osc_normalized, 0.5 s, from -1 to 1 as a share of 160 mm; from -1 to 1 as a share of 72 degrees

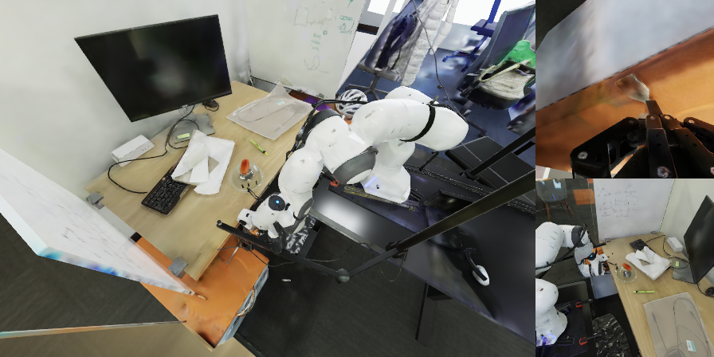R 378 540 -136, 29 43 -85, -83 56 0, 0. Camera 119 695 801, 31 -48 -82, -83 -55 0

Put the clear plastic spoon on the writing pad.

[0.001, 0.001, 0.000, 0.000, 0.000, 0.000, 0.99]
